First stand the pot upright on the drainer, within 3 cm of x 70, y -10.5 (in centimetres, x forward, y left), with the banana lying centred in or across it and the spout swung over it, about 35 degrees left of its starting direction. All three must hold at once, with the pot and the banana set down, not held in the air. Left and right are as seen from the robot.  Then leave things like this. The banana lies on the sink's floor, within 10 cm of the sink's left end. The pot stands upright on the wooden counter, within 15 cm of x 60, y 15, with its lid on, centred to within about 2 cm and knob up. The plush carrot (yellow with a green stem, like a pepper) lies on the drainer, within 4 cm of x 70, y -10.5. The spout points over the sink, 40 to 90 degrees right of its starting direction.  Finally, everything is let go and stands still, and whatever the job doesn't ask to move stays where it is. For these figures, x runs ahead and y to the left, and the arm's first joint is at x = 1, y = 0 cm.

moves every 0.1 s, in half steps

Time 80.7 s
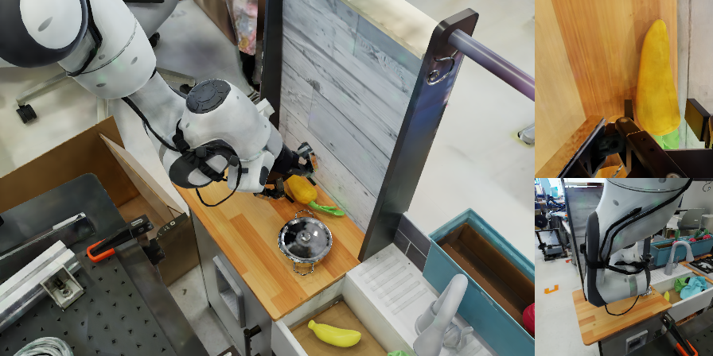C552 R517717411545588515579453539044e428580365

R502502498498502502460
R502502500498500500460
R500500500498500500470
R496500501500500500471
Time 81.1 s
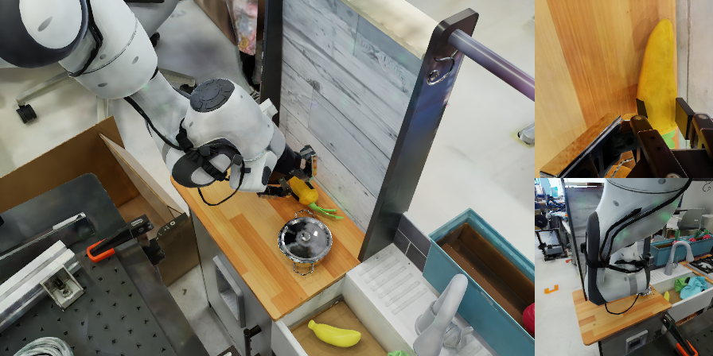C552 R518717411545588514580453538028e428580365

R496500501500500500472
R496500501500498500472
hold
hold
hold
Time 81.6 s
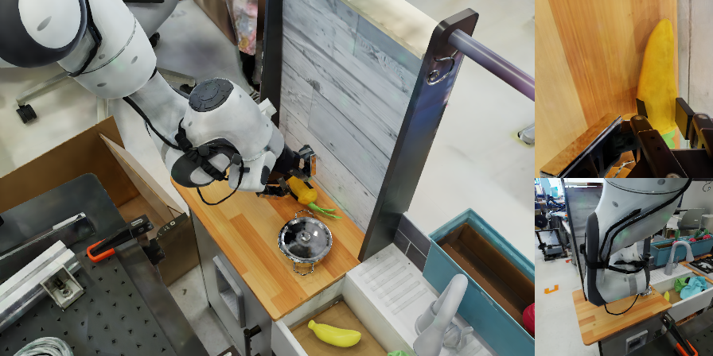C552 R517717411545588514580453538028e428580365

hold
R500476498
R500454498
R498432488
